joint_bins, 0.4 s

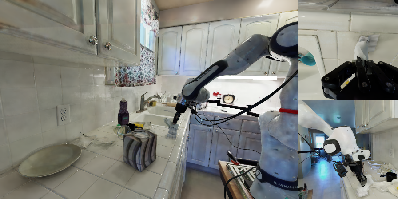R joints -7 -9 -26 -146 14 154 -39, 442 -262 74, 32 -1 -95, 11 99 2, 5. Camera 434 567 383, 22 -96 -16, -97 -22 3

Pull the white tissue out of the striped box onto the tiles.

129 139 123 132 145 133 109 0
